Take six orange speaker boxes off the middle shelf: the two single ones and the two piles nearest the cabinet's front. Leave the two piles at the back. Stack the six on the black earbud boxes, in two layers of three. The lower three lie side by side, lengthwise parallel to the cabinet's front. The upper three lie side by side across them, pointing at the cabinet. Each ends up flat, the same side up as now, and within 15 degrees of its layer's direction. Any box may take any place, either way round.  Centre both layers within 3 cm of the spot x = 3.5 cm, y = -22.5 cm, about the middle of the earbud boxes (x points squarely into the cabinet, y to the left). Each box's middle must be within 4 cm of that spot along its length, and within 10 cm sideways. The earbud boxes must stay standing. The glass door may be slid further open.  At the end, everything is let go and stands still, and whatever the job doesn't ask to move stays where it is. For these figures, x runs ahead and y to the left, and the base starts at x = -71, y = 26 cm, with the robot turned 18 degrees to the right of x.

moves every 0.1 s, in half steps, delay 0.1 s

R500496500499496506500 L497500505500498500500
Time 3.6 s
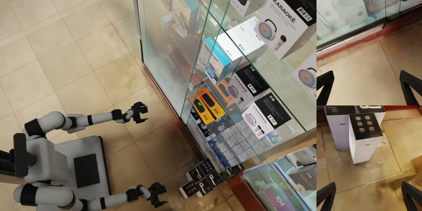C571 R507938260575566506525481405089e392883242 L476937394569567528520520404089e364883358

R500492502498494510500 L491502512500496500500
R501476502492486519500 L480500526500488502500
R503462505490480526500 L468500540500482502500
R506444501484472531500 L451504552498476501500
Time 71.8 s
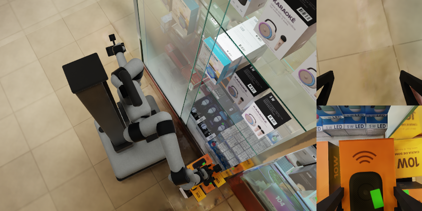C571 R577940292541588522547500412054e521818278 L416942520481582554594500533089e455886420

R497504496500500500516
R497504496498500499516
R497504496497500501514
R495504496
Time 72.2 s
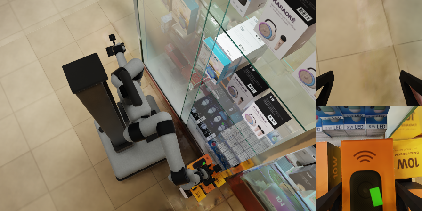C571 R577940292542588522547500412068e521819278 L416942520481582554594500533089e455886420

R496502498
R496502500
R496502500
hold
hold
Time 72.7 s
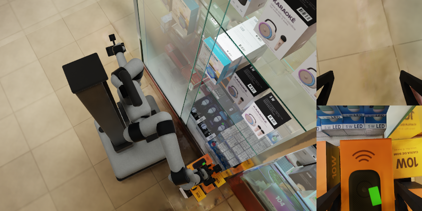C571 R577940292542588521547499412068e521818278 L416942520481582554594500533089e455886420

R498488499
R499474497
R504458502
R506448496
R494428508499496497500
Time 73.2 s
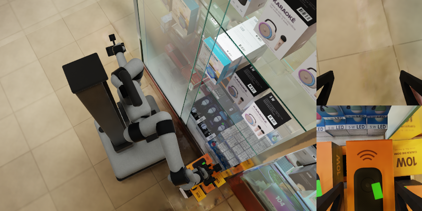C571 R576935292541589522548499412068e519813277 L416942520481582554594500533089e455886420

R480414519499490497500
R464396538494478493500
R456388552491470491500
R465386574490462493500
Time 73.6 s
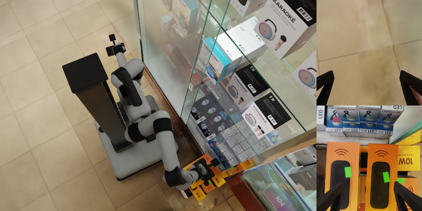C571 R568917301539589525560496420068e512799276 L416942520481582554594500533089e455886420

R485388579487460494500
R507390594486458496500
R517396605487456499500
R536402612488456497500
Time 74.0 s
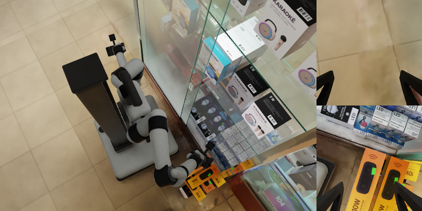C571 R566897317532591525580488442068e505789275 L416942520481582554594500533089e455886420

R537414619487454499500
R540428627487454500500
R544434631487454499500
R547446635488454497500
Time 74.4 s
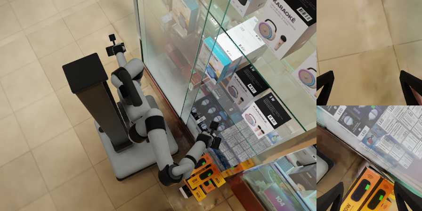C571 R574883340524594523594483471068e513792279 L416942520481582554594500533089e455886420

R549454636488454497500
R552464635489456495500
R552466639491458496500
R552476639491460496500
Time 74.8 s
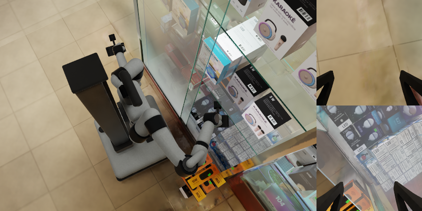C571 R585877364519596521598480502068e530800291 L416942520481582554594500533089e455886420

R554478640491460491500
R550486643491460491500
R544496642488460492500e549528616
R540500636486464493500e538526622
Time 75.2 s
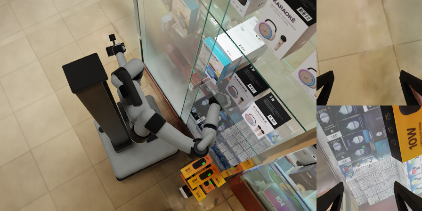C571 R598874390521596517593475528068e541805311 L416942520481582554594500533089e455886420

R536496636487468494500
R529490608490476493500
R517488585492480494500
R508496553495488497500
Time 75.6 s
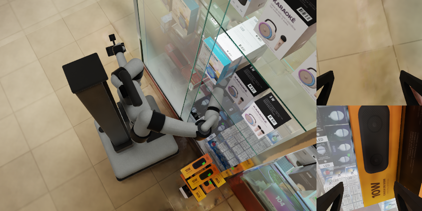C571 R604875412522597513585475546068e546809330 L416942520481582554594500533089e455886420

R509502528496494498500
R503500512
R502496505
R498494504
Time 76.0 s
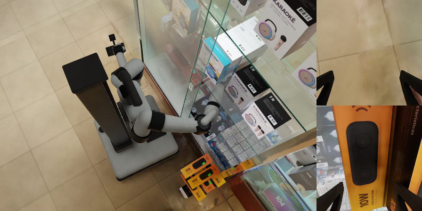C571 R606876414523597512584474548068e546810336 L416942520481582554594500533089e455886420

R498494504
R498496504
R499496502
R499496502
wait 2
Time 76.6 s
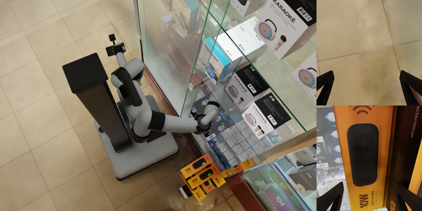C571 R606876414522597512584475548068e546810336 L416942520481582554594500533089e455886420

R502504501
R504510500
R504510502
R502514501
R499520502
R498524499
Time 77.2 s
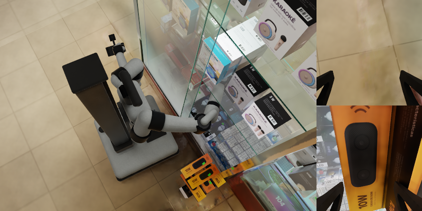C571 R607877414522597512584475549068e546811337 L416942520481582554594500533089e455886420

R497522501
R497522501
R498524499
R498524499
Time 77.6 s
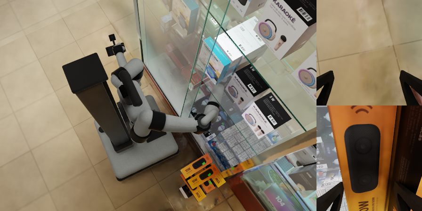C571 R607880414522597512584474548068e546812337 L416942520481582554594500533089e455886420

R499526497
R498522499
R493516497496500509500
R487510494490500517500
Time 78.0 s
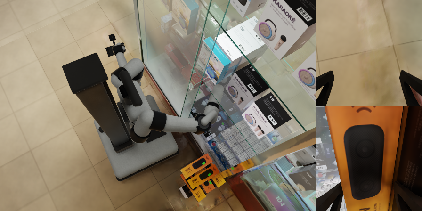C571 R607882414521597512584476549068e546813338 L416942520481582554594500533089e455886420

R482508491487500523500
R480508491487500523500
R478510490487500523500
R476510489486500524500
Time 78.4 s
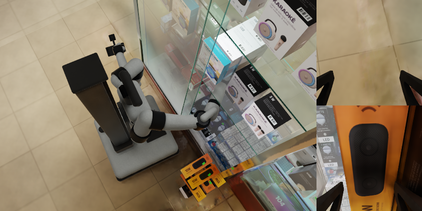C571 R605881413508600504587491549068e545812342 L416942520481582554594500533089e455886420

R481512493491500515500
R486516496495500506500
R490516498498500504460
R490516498498498504460
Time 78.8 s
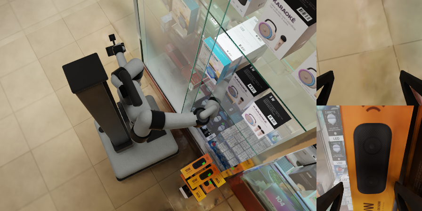C571 R604881413503600501587497549055e545811345 L416942520481582554594500533089e455886420

R489516495497498505460
R491518496498500504464
R493518497498500504480
R494520495
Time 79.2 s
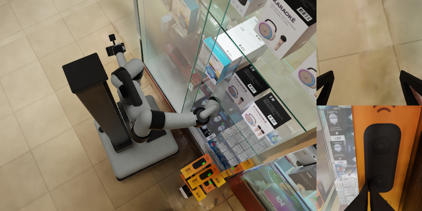C571 R603880413502600500587498550000e545811345 L416942520481582554594500533089e455886420

R494518495
R494516495
R494516495
R495516496
R497502496
R497488496
R509488504502500496500
R516488512504500491500
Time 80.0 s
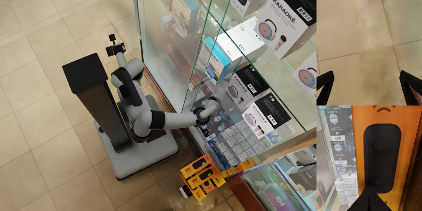C571 R603880412501600500587499550000e545811345 L416942520481582554594500533089e455886420

R522488515506502487500
R516490512504500491500
R513494510505500494500
R515496509505500494500
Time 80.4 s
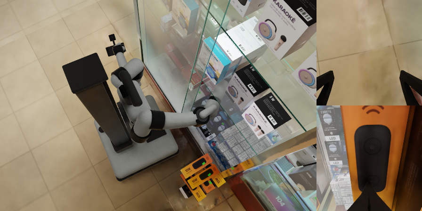C571 R606880414506600503586493550000e545811346 L416942520481582554594500533089e455886420

R517496510503500493500
R516496512503500493500
R516496514506500492500
R510496511505500494500
